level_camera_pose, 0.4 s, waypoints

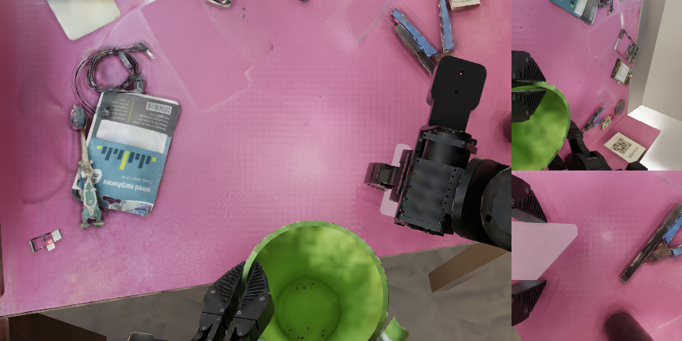R 195 1006 233, 6 98 20, 96 -1 -28, 71. L -6 898 110, 31 52 80, 94 -30 -17, 9. Camera 1026, 0 97 25, 100 0 0
R549751308506598520596499472071 L498725278531552580594470483009

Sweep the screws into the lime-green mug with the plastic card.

R549751308506598520596499472060 L496726283530552580594471484000
